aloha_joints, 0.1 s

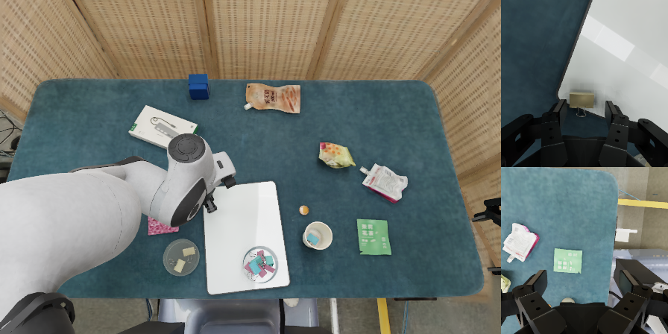R joints -27 -31 -10 -146 -6 115 7, 299 -485 302, 0 0 -100, -100 -8 0, 85. L joints -10 15 -9 -142 5 156 -7, 438 91 36, -3 1 -100, -87 -48 2, 47. Camera 218 -25 869, 36 -1 -93, 3 -100 2
[-0.179, 0.270, -0.154, -2.483, 0.088, 2.722, -0.128, 0.55, -0.480, -0.537, -0.176, -2.545, -0.096, 2.009, 0.118, 1.00]

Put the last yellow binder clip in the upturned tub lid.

[-0.190, 0.302, -0.143, -2.467, 0.104, 2.766, -0.151, 0.55, -0.480, -0.537, -0.176, -2.545, -0.096, 2.009, 0.118, 1.00]
